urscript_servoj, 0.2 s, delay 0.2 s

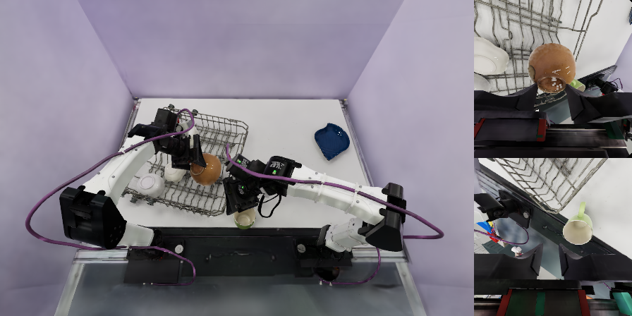R joints 64 85 76 -55 -9 47, 96 20 191, 5 47 -88, 35 -84 -42, 38. L joints -14 84 69 -54 23 -19, 271 161 166, 24 -46 -86, -5 -89 46, 68. Camera -111 12 857, 51 0 -86, 0 -100 0
servoj([1.1158, 1.4916, 1.3350, -0.9569, -0.1557, 0.8198]) # right
rq_move(150) # right
servoj([-0.2414, 1.4665, 1.2100, -0.9396, 0.3962, -0.3290]) # left
rq_move(67) # left

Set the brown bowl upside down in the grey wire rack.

servoj([1.2192, 1.6185, 1.4009, -1.0703, 0.0416, 0.9206]) # right
rq_move(149) # right
servoj([-0.3787, 1.6088, 1.3407, -1.1090, 0.1794, -0.3821]) # left
rq_move(104) # left
